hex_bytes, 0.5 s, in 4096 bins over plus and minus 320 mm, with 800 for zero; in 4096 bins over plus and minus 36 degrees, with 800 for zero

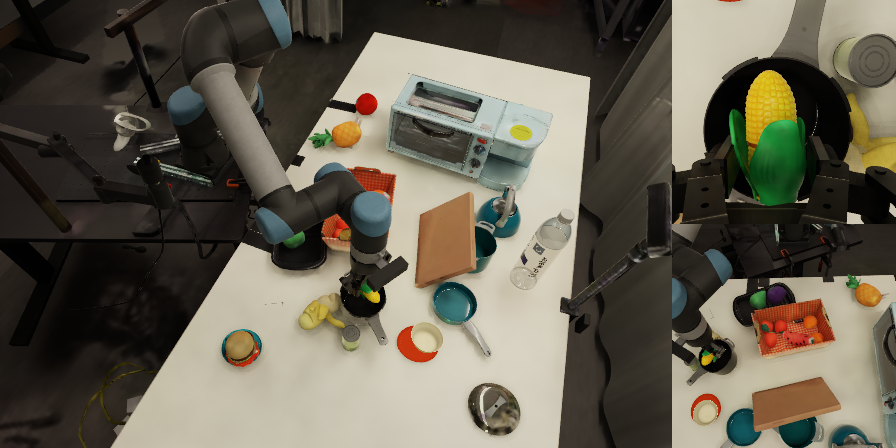R 67 921 500, 0 100 0, -80 0 -60, 41. Camera 1056, 0 80 59, 100 0 0

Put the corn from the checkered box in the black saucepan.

7FE7FE813800800800FD8
